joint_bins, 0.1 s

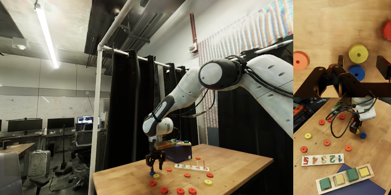R joints 23 26 -11 -106 7 133 0, 625 144 42, 0 1 -100, -12 99 1, 56. Camera -62 505 381, 90 -42 14, -41 -91 -5

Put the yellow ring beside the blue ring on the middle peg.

128 128 128 128 128 128 128 170
